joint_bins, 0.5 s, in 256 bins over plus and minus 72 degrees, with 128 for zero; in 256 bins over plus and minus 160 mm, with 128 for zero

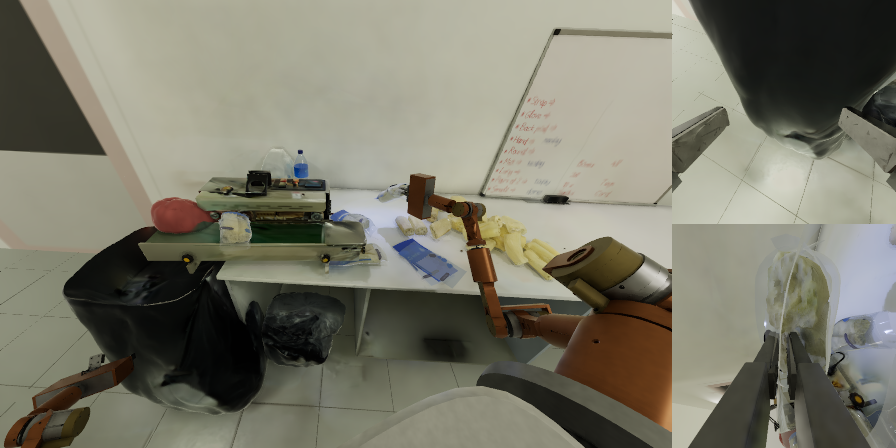R joints 116 -66 -54 -96 36 54 78, 754 -623 297, 97 -4 -22, -22 0 -98, 4. L joints 72 97 -94 -82 9 44 -16, 667 468 -84, 76 0 -65, 0 -100 0, 84. Base. Head -23 34. Camera 109 -23 691, 75 -35 -57, -40 -92 3

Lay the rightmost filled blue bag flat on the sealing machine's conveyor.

137 105 118 92 85 158 149 0 128 128 128 128 128 128 128 255 128 128 128 128 128
